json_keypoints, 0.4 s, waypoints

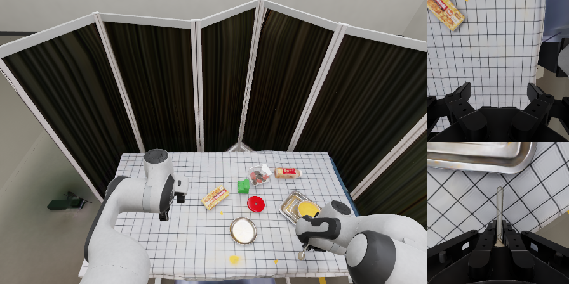R 270 -372 64, -11 7 -99, -65 -76 2, 8. L 329 250 303, -1 3 -100, -100 1 1, 85. Camera -63 78 1123, 68 0 -74, 2 -100 2
{"right": {"points": [283.8, -380.5, 183.2, 279.1, -361.0, 64.1, 261.1, -382.1, 64.5]}, "left": {"points": [329.8, 246.7, 422.9, 276.4, 250.4, 303.4, 381.3, 249.5, 302.5]}}

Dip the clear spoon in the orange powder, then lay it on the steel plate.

{"right": {"points": [395.7, -438.9, 237.8, 355.9, -391.4, 134.6, 342.8, -406.6, 134.6]}}
